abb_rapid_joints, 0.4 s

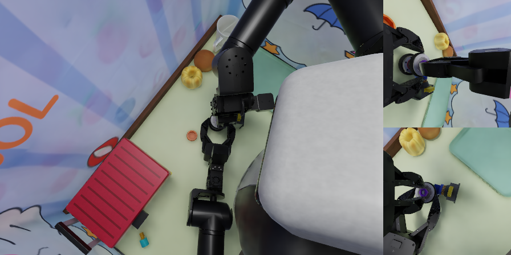R joints -86 -43 117 -126 44 -38 66, 231 -132 84, 4 -4 -100, -66 75 -6, 22. L joints 9 31 -56 -111 5 8 -2, 230 -135 64, 43 -84 -33, -89 -46 0, 67. Camera 200 85 871, 12 -17 -98, -82 -58 0
T_ROB_R: MoveAbsJ [-86.0,-42.6,117.0,-126.4,44.4,-37.9,66.2], vmax, fine, tool0;
T_ROB_R: g_MoveTo 21.9;
T_ROB_L: MoveAbsJ [8.6,31.4,-56.0,-111.0,5.3,8.1,-2.1], vmax, fine, tool0;
T_ROB_L: g_MoveTo 67.1;

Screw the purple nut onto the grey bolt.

T_ROB_R: MoveAbsJ [-74.7,-52.0,114.7,-137.1,37.8,12.9,76.4], vmax, fine, tool0;
T_ROB_R: g_MoveTo 18.6;
T_ROB_L: MoveAbsJ [8.6,31.6,-56.0,-111.1,5.3,8.9,-2.0], vmax, fine, tool0;
T_ROB_L: g_MoveTo 52.3;
